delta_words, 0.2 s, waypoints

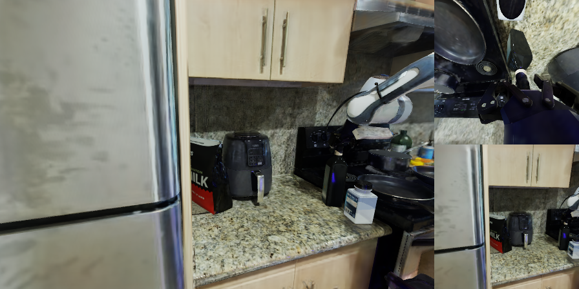R 569 217 839, -3 89 46, -100 0 -6, 70. Camera 439, 0 22 98, 100 0 0

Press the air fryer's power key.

R right 1 up 31 near 15 tipaway 0 close 1
